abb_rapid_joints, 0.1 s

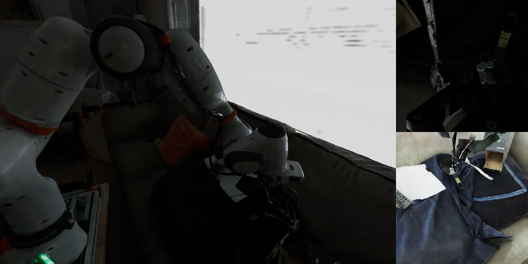R joints -1 42 -6 -108 24 160 -43, 671 -80 179, 21 4 -98, -27 96 -2, 17. Camera 260 -463 738, 30 84 -45, 94 -35 -2
MoveAbsJ [-0.8,42.0,-5.7,-107.8,24.1,160.3,-42.9], vmax, fine, tool0;
g_MoveTo 17.0;

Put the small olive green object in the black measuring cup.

MoveAbsJ [0.1,44.0,-6.5,-103.2,23.6,156.5,-41.2], vmax, fine, tool0;
g_MoveTo 0.0;
